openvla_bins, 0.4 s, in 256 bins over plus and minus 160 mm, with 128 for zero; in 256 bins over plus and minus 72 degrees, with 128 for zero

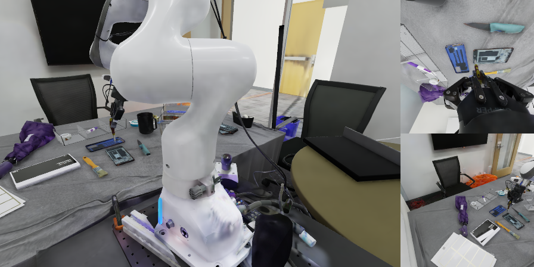R -384 -41 910, -31 94 15, 55 31 -78, 18. Camera 433, 0 -92 -38

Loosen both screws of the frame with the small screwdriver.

128 128 128 128 128 128 0
